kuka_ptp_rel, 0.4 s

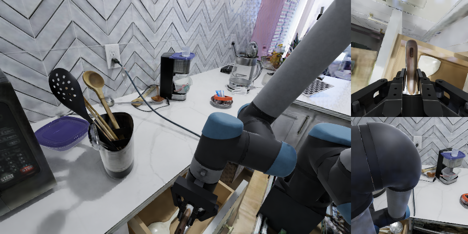R joints -148 -78 148 -169 -78 -75, 207 346 -9, 2 26 -97, 95 29 10, 18. Camera 75 566 464, 57 -63 -53, -72 -70 6

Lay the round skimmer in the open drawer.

PTP_REL {A1 -1.21, A2 4.79, A3 0.49, A4 -5.41, A5 2.02, A6 -3.46}
GRIP(0.1)
